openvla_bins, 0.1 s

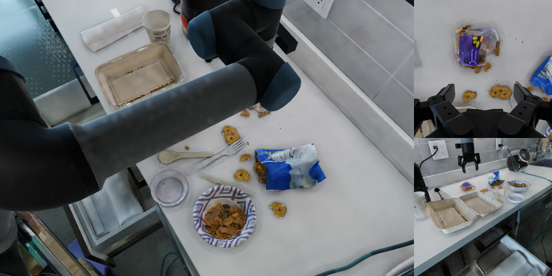R 106 -137 833, 0 46 89, 48 78 -40, 85. Camera 815, 0 -46 -89

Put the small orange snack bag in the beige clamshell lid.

130 128 133 128 128 127 255
